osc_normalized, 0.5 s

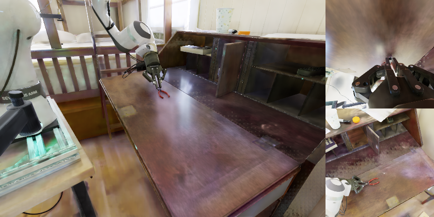R 517 -77 16, -23 -64 -74, 93 -38 4, 14. Camera 35 -673 296, 57 67 -47, 76 -65 0

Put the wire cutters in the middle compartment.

[0.102, -0.080, 0.269, 0.086, 0.058, 0.213, 1.00]
